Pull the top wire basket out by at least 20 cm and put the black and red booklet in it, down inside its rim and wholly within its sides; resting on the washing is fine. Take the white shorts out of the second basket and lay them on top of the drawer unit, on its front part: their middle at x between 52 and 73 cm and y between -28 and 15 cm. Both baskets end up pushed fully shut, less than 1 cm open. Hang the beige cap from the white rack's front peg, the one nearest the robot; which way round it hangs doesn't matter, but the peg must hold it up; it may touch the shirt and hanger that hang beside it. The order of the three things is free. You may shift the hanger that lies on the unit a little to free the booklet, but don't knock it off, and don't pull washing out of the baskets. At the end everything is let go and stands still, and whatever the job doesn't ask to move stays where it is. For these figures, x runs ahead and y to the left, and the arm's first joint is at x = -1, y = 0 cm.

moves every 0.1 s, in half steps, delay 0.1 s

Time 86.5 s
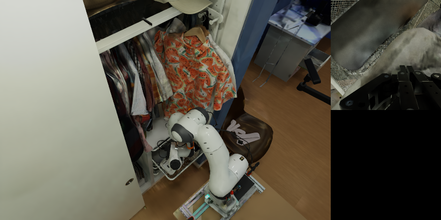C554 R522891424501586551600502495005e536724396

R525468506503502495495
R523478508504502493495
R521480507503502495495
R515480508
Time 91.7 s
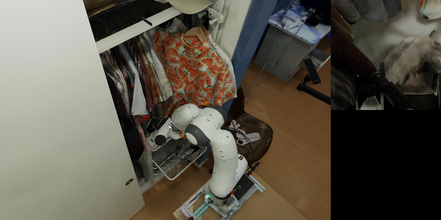C554 R490842457491576564599516496060e551701381

R493506502
R494504499
R495502497
R497500497
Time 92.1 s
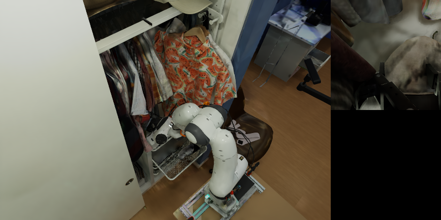C554 R489843458489576564598517496060e551702383

hold
R502496500
R507478489
R511460478
R515442464
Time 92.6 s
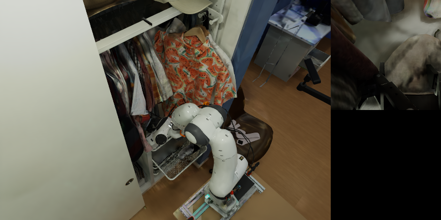C554 R489843457489576564598517497060e551702382

R522426454
R530418444
R535414441
R533434450
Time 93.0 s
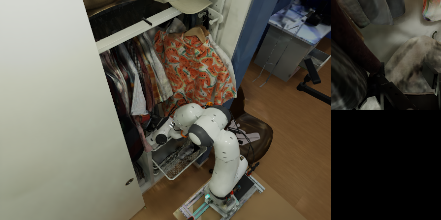C554 R488836454488576564598519497060e554698378

R528456461499502494500
R526476471499502494500
R519488480499502494500
R516494483499502494500
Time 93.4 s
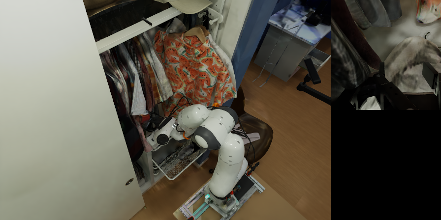C554 R490830451487576564598519497060e559694374

R516492485499502494500
R513490487
R512488493
R509488496
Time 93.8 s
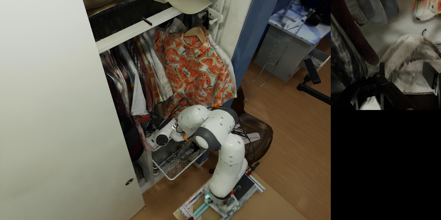C554 R491830449489577563598517496060e560693373

R506492501
R503498503
R501502504
R500504502
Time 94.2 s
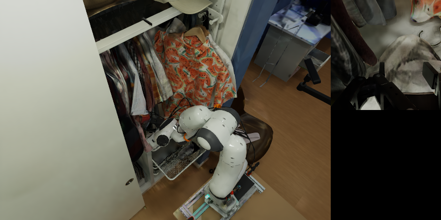C554 R492828448490576564599516496060e561692371

R498504501
R496504501
R496504501
R496504501
R496504501
R498504501
R498504501
R506506493500502500500
R514508485500504502500
R535512465500512502500
R554512447501518504500
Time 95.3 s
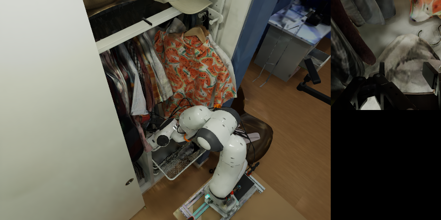C554 R493829448491577564599516495060e561692371

R554506447501520506500
R560500438502522507500
R566494434504522509500
R573494427504524509500
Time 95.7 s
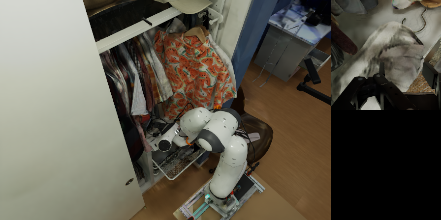C554 R501833441496577563598516487060e562691369

R557490442504520509500
R557498444504520509500
R557508444504522509500
R558518440504524509500
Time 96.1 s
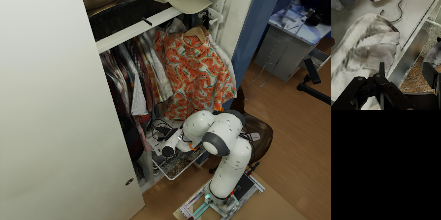C554 R509835432500577563596518477060e565689365

R556534439504526509495
R551544442504526509495
R546554447504524509495
R538568454504524507495
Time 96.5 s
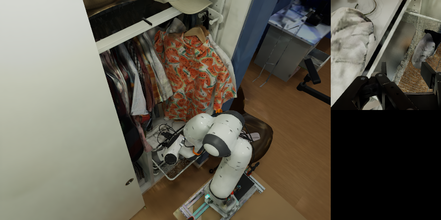C554 R518841424506577563592521466055e564689365

R533582459502522507500
R526592461502520507500
R515574471502514507500
R510576474502514509496
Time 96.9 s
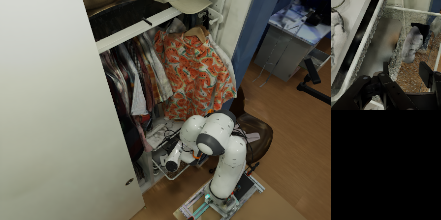C554 R526851417513577563587522455050e557693368

R506578475504514509500
R509586473503516511500
R502572476502512509500
R502578474502512509495
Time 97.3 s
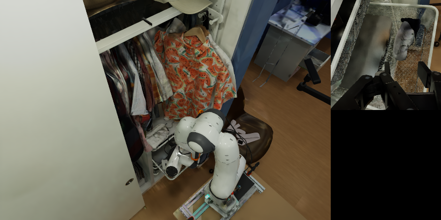C554 R530861413517577562582524448046e548699373

R505582472502514511495
R508590467502516511495
R505574472502512511500
R505580470502514511495
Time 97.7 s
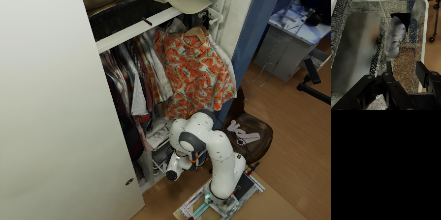C554 R534871409522577560577525441041e540706378

R506584468502514511495
R509590463501516513500
R504576468502512511500
R504582466502514511500
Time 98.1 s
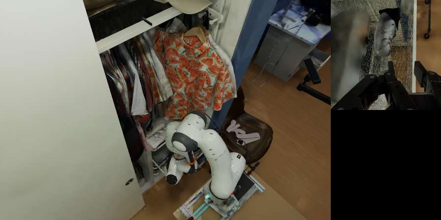C554 R538881406526577559571526435036e532716382

R505586464501516513500
R508592459501518513500
R505578464499512512500
R507582463499512512491
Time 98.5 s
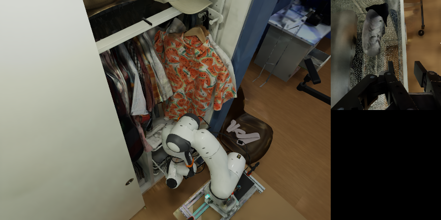C554 R542891402529577557565528429036e526726385

R507586461499514512491
R510592457499518512492
R503576464499514512500
R497586468499510512500
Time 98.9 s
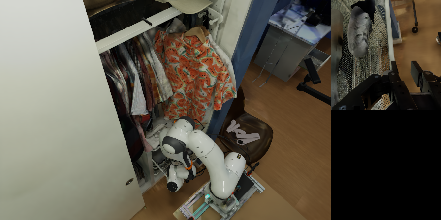C554 R546902398532577555559529425027e522737388

R492592475499508512500
R489588479499506512500
R486596482500504510500e482594508
R485604484500502510500e485602504
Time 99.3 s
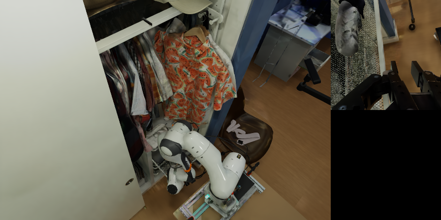C554 R547912396534577554557530423027e519748389

R485586486500502510500
R478564499503500513500
R469542511508498518500
R455526524511496521500
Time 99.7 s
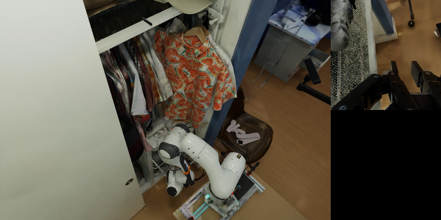C554 R546923396533577555556531423027e517759390

R447516530515494524500
R436516542518494529508
R425520554523492532508
R425524554521492532507
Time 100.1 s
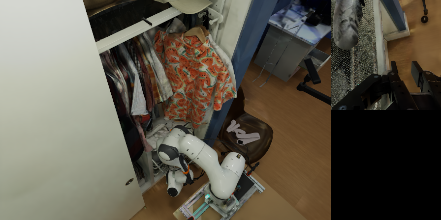C554 R541924402526574562555541427031e516762389

R419524561525490533505
R417526562525490535500
R422524557523490534505
R419524563523490534505
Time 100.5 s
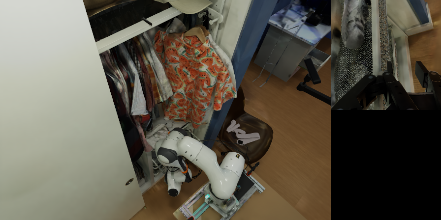C554 R533926412515568572552556436039e515765386

R417524562525490535505
R422524557523490534505
R419524561523488534505
R417526562523488534505
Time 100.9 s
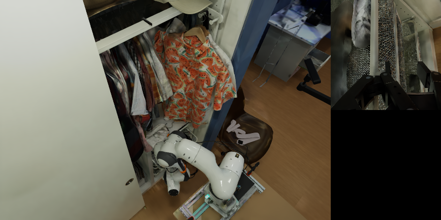C554 R524928422504559581548570446044e514771384

R423524555521488534500
R426520552516490529500
R432518543510492525500
R445516530505494520500
